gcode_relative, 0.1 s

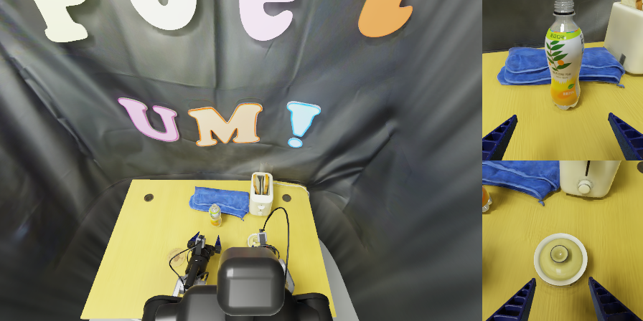R 357 -120 131, 70 9 -71, 11 -99 -1, 59. L 419 141 116, 95 -19 -26, -19 -98 1, 103. Camera -70 17 1284, 65 -4 -76, -2 -100 3

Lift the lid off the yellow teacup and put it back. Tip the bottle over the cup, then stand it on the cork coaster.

T1 G91 G1 X0.0 Y0.0 Z0.5 A0.0 B0.0 C0.0 S58.1
T2 G91 G1 X6.3 Y-2.2 Z-1.4 A-0.1 B-0.4 C-0.1 S103.4
